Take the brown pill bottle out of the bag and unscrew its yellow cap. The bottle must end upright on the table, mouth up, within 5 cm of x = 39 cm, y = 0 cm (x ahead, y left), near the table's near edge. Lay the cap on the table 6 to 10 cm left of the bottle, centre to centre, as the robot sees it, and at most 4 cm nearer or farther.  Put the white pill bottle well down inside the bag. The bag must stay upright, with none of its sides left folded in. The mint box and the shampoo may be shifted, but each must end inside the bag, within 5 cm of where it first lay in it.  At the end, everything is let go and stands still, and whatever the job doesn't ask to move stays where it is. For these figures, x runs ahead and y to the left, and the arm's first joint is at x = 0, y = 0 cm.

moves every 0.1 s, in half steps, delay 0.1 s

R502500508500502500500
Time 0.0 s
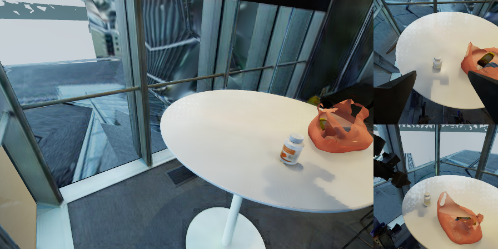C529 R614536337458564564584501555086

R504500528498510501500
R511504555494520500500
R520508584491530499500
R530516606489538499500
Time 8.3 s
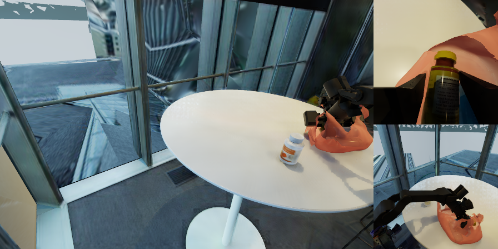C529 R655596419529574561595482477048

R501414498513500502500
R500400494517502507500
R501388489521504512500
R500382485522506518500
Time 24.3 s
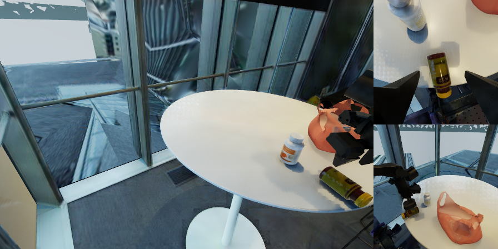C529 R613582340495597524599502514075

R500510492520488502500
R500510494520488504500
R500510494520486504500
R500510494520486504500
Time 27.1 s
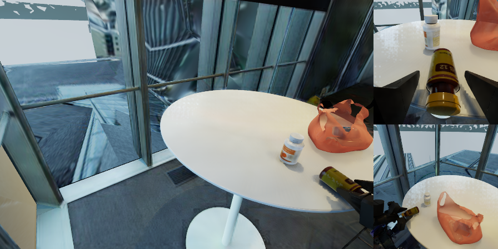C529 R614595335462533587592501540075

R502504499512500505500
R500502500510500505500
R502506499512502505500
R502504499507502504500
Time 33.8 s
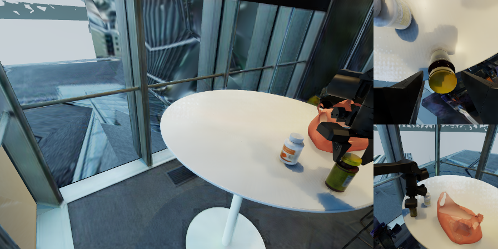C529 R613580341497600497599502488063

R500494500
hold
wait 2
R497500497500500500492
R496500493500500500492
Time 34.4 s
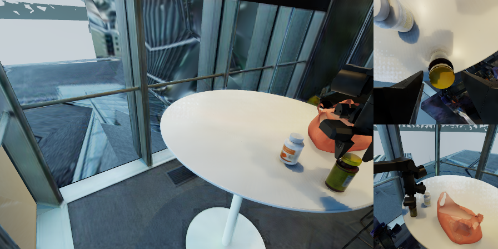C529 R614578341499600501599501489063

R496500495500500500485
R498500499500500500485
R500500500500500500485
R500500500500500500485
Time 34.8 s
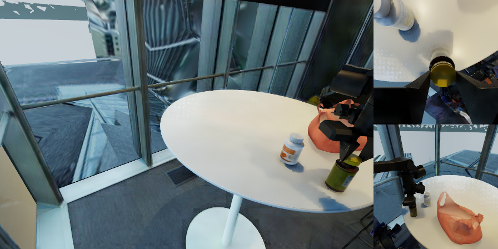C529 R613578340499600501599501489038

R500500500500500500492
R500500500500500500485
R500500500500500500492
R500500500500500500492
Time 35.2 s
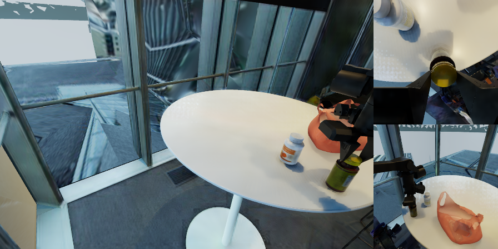C529 R613578340499600501599501489036

R500500500500500500492
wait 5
R500504500
R500508500
R500508500
R500508500500454500490
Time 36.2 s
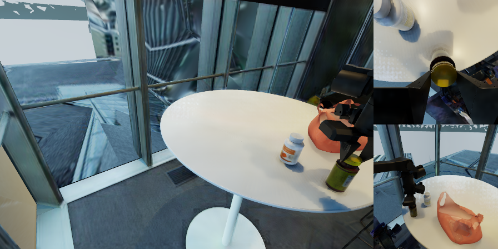C529 R613578340499600501599502489036

R500508500499406498490
R501508498499382496490
R500508500499384496490
R500510500499384498490
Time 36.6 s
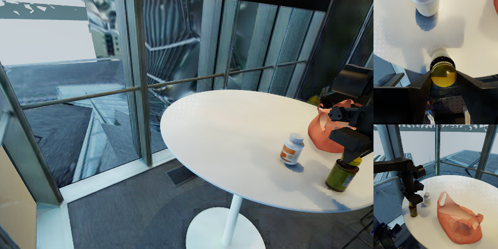C529 R613578340498600501588501547036

R499510498499382498490
R500510500501384496490
R498508499501384496490
R499508498499432498490
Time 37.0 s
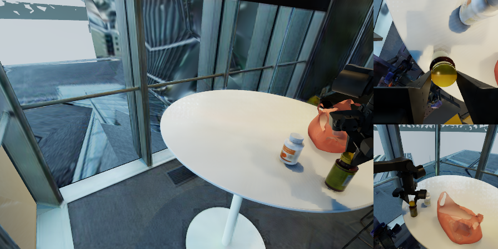C529 R613578340498600501536500593035

R500510500498478499490
R502510499
R501510498
R500500500500500500490
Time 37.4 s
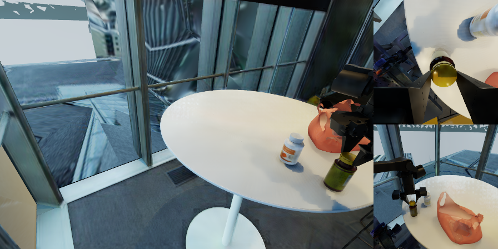C529 R613578341498600501507499600035

hold
R500502500
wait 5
R500486500
R500472500
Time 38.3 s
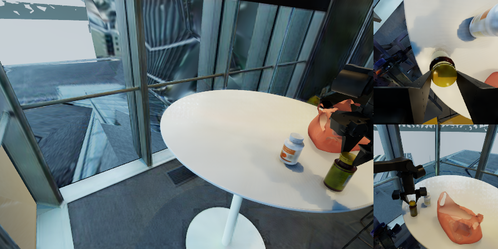C529 R613578341498600501507500600035

R500454500505500503490
R499448498508500506490
R488440493513490509490
R474436485515480508490
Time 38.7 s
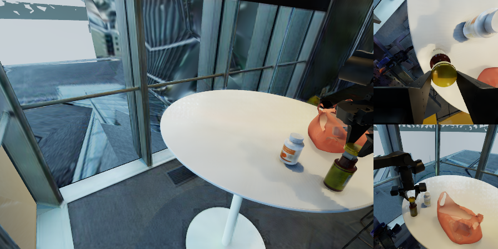C529 R613571341496600503507497600035

R465440481517474509490
R464444480517474509490
R479466488512484505490
R493486496504494501490
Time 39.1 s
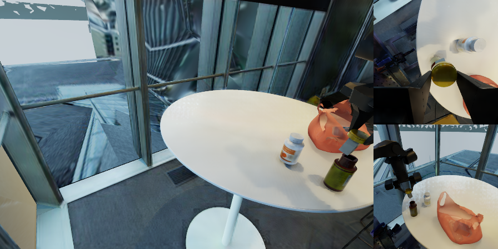C529 R606559337488598513491485599035

hold
hold
hold
hold
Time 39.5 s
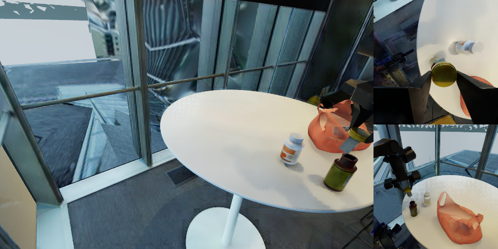C529 R606558337488598514489485598035

R492518500
R473566502493500496490
R456626499485500492490
R452668486482500489490
R462678472481500487490
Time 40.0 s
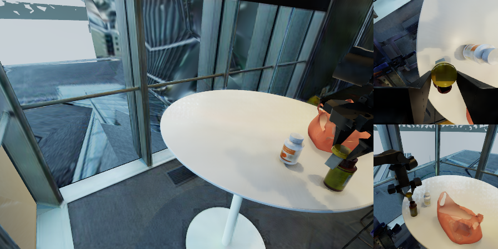C529 R600575337492599508489491599035

R476654463486500488490
R489602470491500492490
R496542487
R499506498
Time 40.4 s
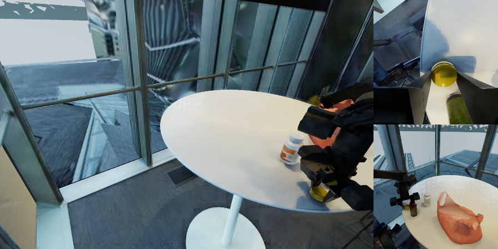C529 R596601331498600500489500599035

hold
hold
hold
hold
R500500500500500500526
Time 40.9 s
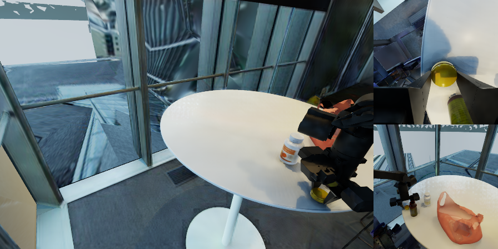C529 R596601330499600499489501599035

R500502500499500498526
R500500500500500500519
hold
hold
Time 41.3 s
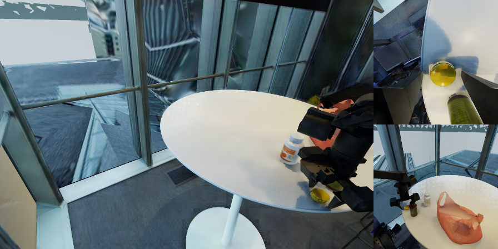C529 R596601330499600499489501599061

hold
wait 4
R500470508502510506500
R501440518506520513500
R504440526508528519500
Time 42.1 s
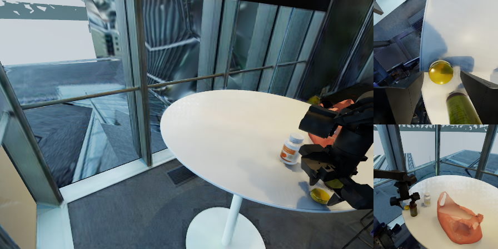C529 R596598332497600501493499600060

R504458526508530519500
R502468529508530520500
R502468529510530520500
R502468527510530520500
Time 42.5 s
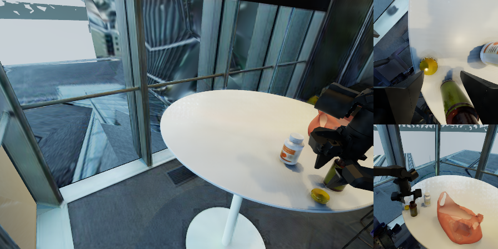C529 R597589337484598509514494599060

R502468529508532520500
R502468529508530520500
R504466528508530520500
R504468528510530520500
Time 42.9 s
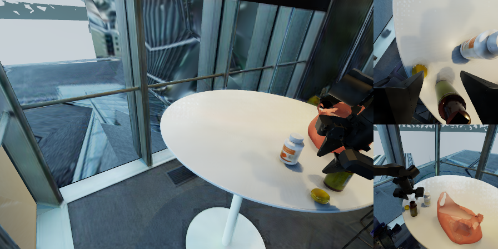C529 R597582343474595520536491593060

R505468530511532522500
R505468530508532520500
R502466529508530520500
R502464529510530520500
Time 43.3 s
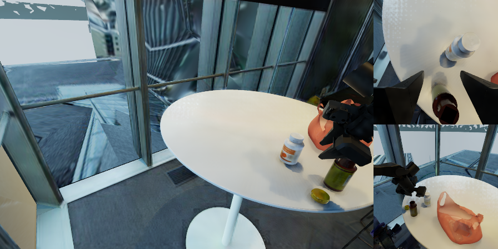C529 R598577348467589531554491584060

R504466528510530520500
R506468527508530520500
R506466527508530520500
R505466530508532520500
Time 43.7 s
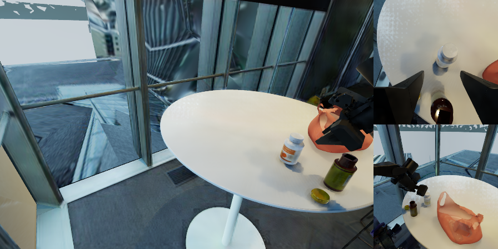C529 R599569355463581545573495568060

R505466530510532520500
R503478516506518513500
R502494506502506506500
hold
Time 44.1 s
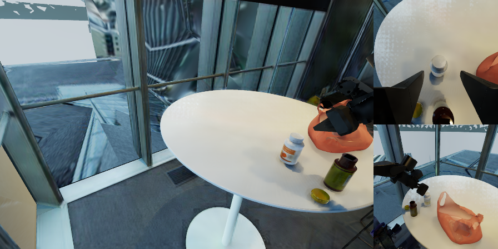C529 R599564359464575556584501554060

hold
hold
hold
R492518515
R469564547
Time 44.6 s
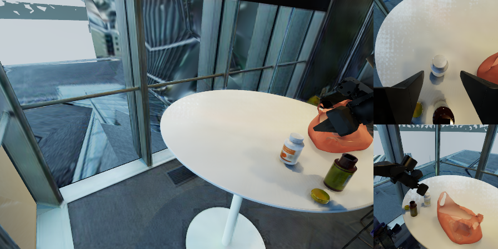C529 R599564360463575555584501554060

R454606569
R463596555
R485546526
R497510505
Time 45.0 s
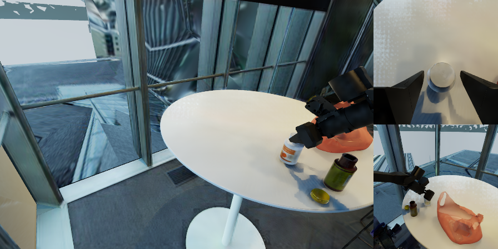C529 R593581370463575555584501554060

R501500502
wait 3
R498502499499498498495
R500500500500500500495
R500498500500500500490
